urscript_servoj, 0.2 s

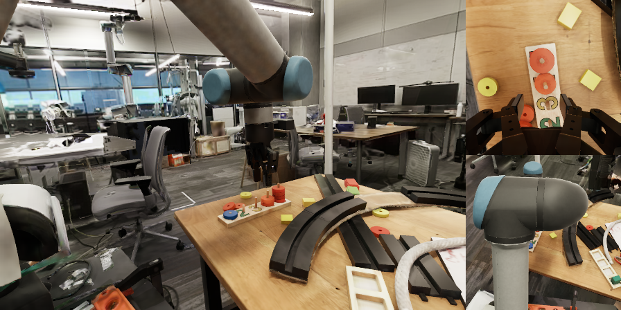R joints -170 -63 95 -124 -90 23, 600 242 90, 3 0 -100, -22 -98 0, 47. Camera 162 -228 302, 58 79 -22, 80 -60 -5
servoj([-2.9644, -1.0991, 1.6568, -2.1623, -1.5760, 0.3943])
rq_move(113)

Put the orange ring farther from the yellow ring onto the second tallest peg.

servoj([-2.9310, -1.1327, 1.7308, -2.2456, -1.5883, 0.6126])
